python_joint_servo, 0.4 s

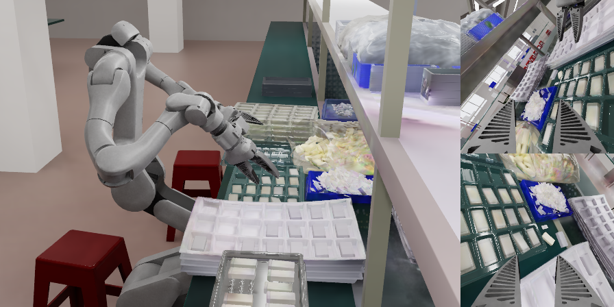R joints -82 -51 -13 -152 -28 -73 68, 481 -162 142, 59 30 -75, 79 -40 46, 72. L joints 157 60 -33 -138 3 -7 2, 421 168 184, 80 -55 -24, -50 -39 -78, 82. Camera 523 -1769 808, -9 93 -34, 100 10 0
right.servo_j([-1.428, -0.894, -0.223, -2.654, -0.485, -1.271, 1.185])
right.gripper.move(0.072)
left.servo_j([2.747, 1.047, -0.570, -2.414, 0.061, -0.119, 0.041])
left.gripper.move(0.082)

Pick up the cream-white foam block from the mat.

right.servo_j([-0.409, -0.849, -1.105, -1.966, -0.233, -0.833, 1.370])
right.gripper.move(0.044)
left.servo_j([2.478, 1.471, -0.534, -2.086, 0.167, -0.404, -0.046])
left.gripper.move(0.058)
